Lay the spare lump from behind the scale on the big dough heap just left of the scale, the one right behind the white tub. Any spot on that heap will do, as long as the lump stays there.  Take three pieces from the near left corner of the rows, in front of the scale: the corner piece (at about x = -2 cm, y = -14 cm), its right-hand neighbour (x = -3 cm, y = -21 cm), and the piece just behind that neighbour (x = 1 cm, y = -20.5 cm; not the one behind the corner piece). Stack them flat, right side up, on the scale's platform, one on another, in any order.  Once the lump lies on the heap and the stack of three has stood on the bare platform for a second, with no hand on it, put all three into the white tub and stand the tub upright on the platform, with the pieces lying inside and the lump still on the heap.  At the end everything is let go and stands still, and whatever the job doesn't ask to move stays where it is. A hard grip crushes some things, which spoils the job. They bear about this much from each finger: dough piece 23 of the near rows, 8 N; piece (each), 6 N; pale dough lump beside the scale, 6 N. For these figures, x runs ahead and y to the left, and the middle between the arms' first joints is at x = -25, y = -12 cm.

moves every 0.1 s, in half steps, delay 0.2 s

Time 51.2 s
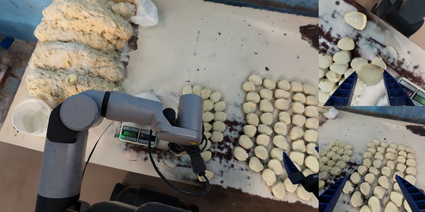C573 R612674263487557581599500516102e599652148 L522704268507598482408499461049e453623281

L412466594500516500500e435476498
L406476601502516502500
L406486601500514500500
L406500597498514500500
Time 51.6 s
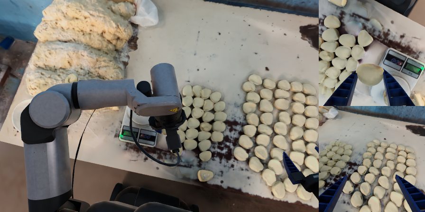C573 R612674263487557581599500516102e599652148 L505697286505598482403500475049e440620282

L408510595498514500500
L433530571500510500500e488506500
L454544546500504502500e496506501
L477544521
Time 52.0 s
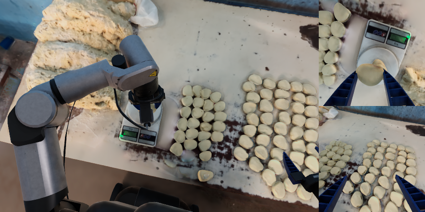C573 R612674263487557581599500516102e599652148 L487697305503598481401501487049e432622282

L493538509
L498524500500500500521
L498510500500500500521e508484497
L498504500500500500512e508482497
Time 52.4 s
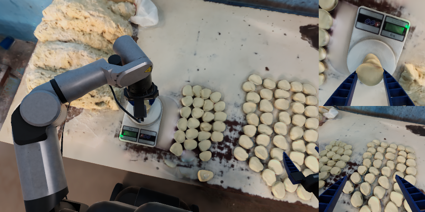C573 R612674263487557581599500516102e599652148 L483704309502598481401500489053e432624282

L497500504
hold
hold
hold
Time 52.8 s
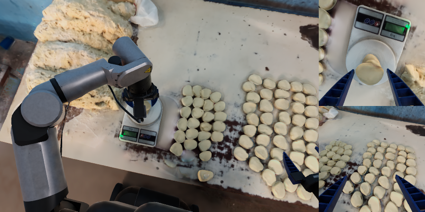C573 R612674263487557581599500516102e599652148 L483705309502598481401500488069e433622282

hold
L500486500500496500500
L500472500500494500500
L500468502506466501500
L502474502512440502500
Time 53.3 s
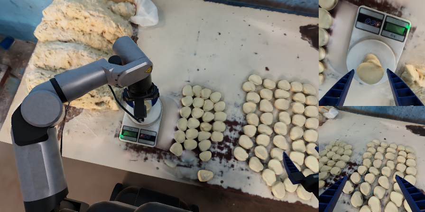C573 R612674263487557581599500516102e599652148 L483704309502598481401500487069e432621282

L498478500513434504500
L498478500511434507500
L498478502511434509500
L500478502511434509500
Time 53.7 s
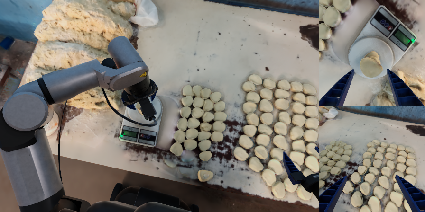C573 R612674263487557581599500516102e599652148 L483699310506599489415499447069e428615279

L498478500509434509500
L498478500508434511500
L498488502505464507500e506500501
L500496500502494502500e499510504
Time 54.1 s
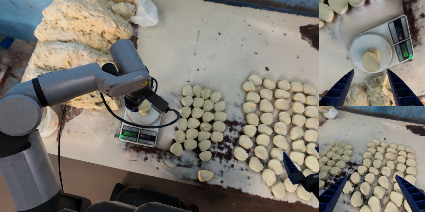C573 R612674263487557581599500516102e599652148 L483694310502600498452499412069e428610277

hold
hold
hold
hold
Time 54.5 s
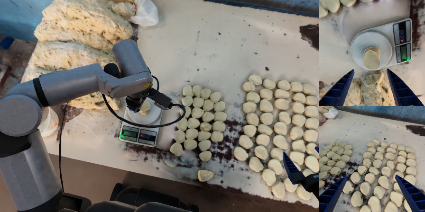C573 R612674263487557581599500516102e599652148 L483693310500600500460500408069e429610277

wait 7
L502520498
L501540496
L497564496
L496578497
L496574497
L496560497e502544514
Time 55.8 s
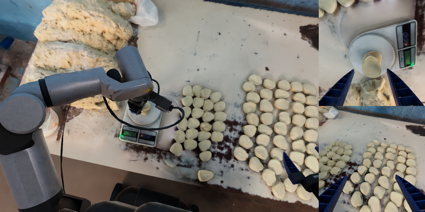C573 R612674263487557581599500516102e599652148 L484702310501600500460501408069e429613279

L496548499500500502495e498542512
L499544496498500502495
L502524498498500500495
L500508502500500500495
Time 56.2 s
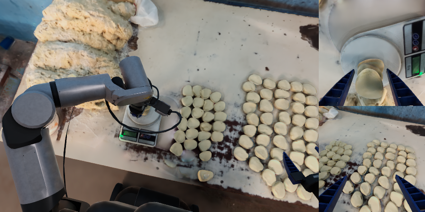C573 R612674263487557581599500516102e599652148 L483714310500600500460500408066e429620281

L497500504500500500495
L498500502500500500495
L498500502500500502495
L498500502500500502495
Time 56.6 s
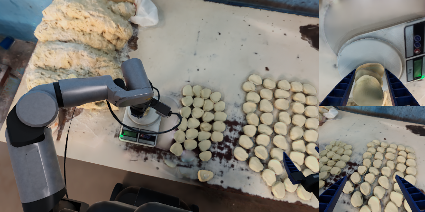C573 R612674263487557581599500516102e599652148 L483716309500600499460500408060e429622281

L498500500500500500495
L498500500500500500495
L498480500500500500495
L500460500500500500495
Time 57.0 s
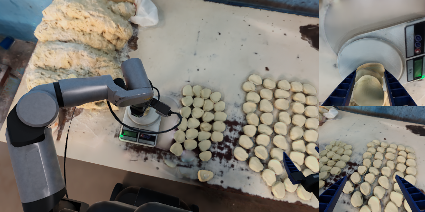C573 R612674263487557581599500516102e599652148 L483715309500600499460500408053e429621281

L498432502502500500495
L496418501502500500495
L492428501502500498495
L492446499502502498495
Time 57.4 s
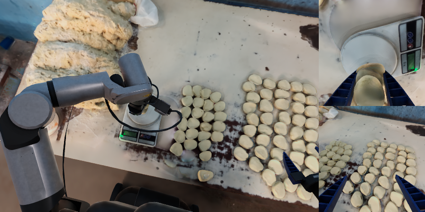C573 R612674263487557581599500516102e599652148 L482707309499600499461499408049e428618280

L494472499500502500495
L502488500500500500508
hold
hold
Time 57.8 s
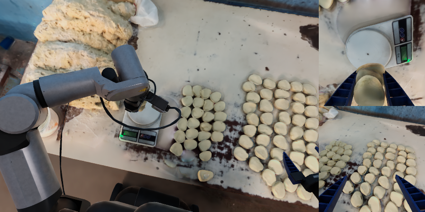C573 R612674263487557581599500516102e599652148 L480698309500600500460500408048e425613278

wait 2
L482490498
L463480495
L432472493
L414468489
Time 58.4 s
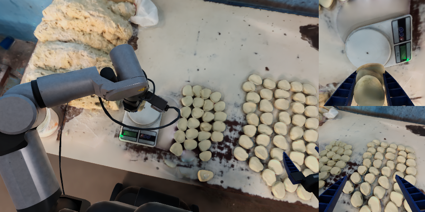C573 R612674263487557581599500516102e599652148 L478697309500600500461500408048e423613277

L393470488
L385474485
L379480484
L377486484
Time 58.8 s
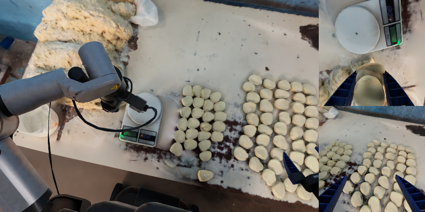C573 R612674263487557581599500516102e599652148 L460691307500600500460500408048e408610270

L377492484
L377496482
L375502482
L375504482
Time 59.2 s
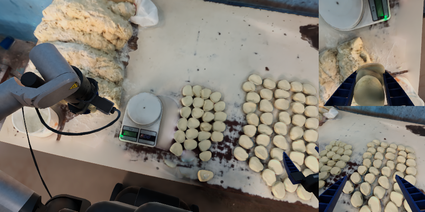C573 R612674263487557581599500516102e599652148 L436687304500600500460500408048e392611257

L375506482
L375506482
L375506482
L375506482
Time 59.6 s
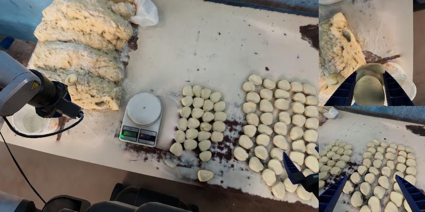C573 R612674263487557581599500516102e599652148 L411687301500600500459500409048e381614244

L387506483
L397506483
L424504488
L442504489e500490488
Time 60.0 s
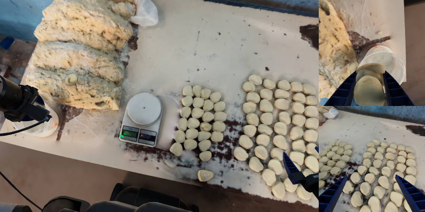C573 R612674263487557581599500516102e599652148 L387688298500600500460500409048e377616234

L471504494e503488496
L488502498
hold
hold
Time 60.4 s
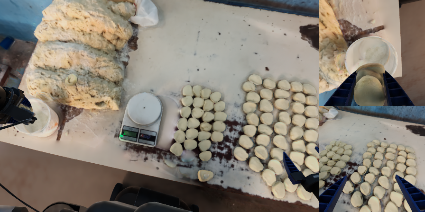C573 R612674263487557581599500516102e599652148 L378688297500600500461500408048e376615232

hold
L502524500
L504546499
L503566494
L501574494
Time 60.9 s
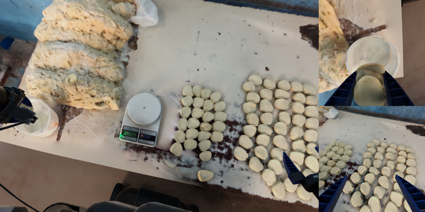C573 R612674263487557581599500516102e599652148 L378691297500600501461501408048e376615232

L501578492
L501580492
L499568494
L499556492
